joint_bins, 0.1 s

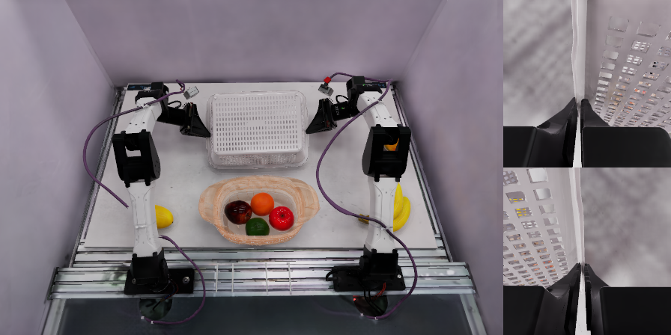R joints -2 144 127 -63 -63 -16, 482 -171 89, 9 89 -45, 40 -45 -80, 5. L joints 3 146 128 -66 62 17, 481 184 81, 9 -88 -46, -37 -46 81, 6. Camera -172 19 959, 50 1 -86, -1 -100 -2

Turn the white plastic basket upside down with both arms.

128 131 127 130 128 137 0 128 131 126 131 129 118 0
